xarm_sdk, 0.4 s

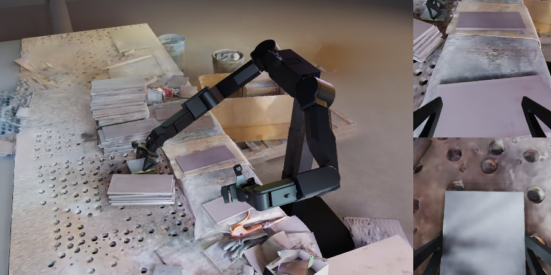R 673 -188 -29, 59 6 -81, 10 -100 -1, 96. L 390 283 109, 6 -84 -54, -100 -7 0, 98. Camera 934 1408 1214, -29 -77 -56, -93 35 0
right.set_servo_cartesian([673.1, -188.0, -28.6, -179.4, -36.1, 5.1])
right.set_gripper_position(815)
left.set_servo_cartesian([390.5, 282.6, 109.1, -179.8, -57.0, -86.2])
left.set_gripper_position(835)

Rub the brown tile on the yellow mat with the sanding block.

right.set_servo_cartesian([668.3, -188.3, -32.3, -179.4, -35.7, 5.1])
right.set_gripper_position(850)
left.set_servo_cartesian([390.7, 282.4, 109.0, -179.8, -57.0, -86.2])
left.set_gripper_position(839)
